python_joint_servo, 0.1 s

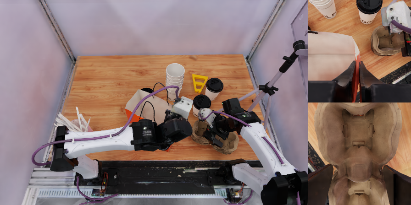R joints 10 58 43 -58 -21 -52, 175 -241 92, 21 40 -89, 90 -43 2, 79. L joints -81 86 82 -38 -43 -32, 163 -62 258, 75 -43 -50, -49 -87 1, 4. Camera -166 22 945, 52 2 -85, 0 -100 -2
right.servo_j([0.180, 1.012, 0.743, -1.007, -0.366, -0.901])
right.gripper.move(0.079)
left.servo_j([-1.412, 1.497, 1.431, -0.662, -0.750, -0.559])
left.gripper.move(0.004)

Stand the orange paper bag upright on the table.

right.gripper.move(0.052)
left.servo_j([-1.409, 1.497, 1.429, -0.660, -0.751, -0.548])
left.gripper.move(0.043)
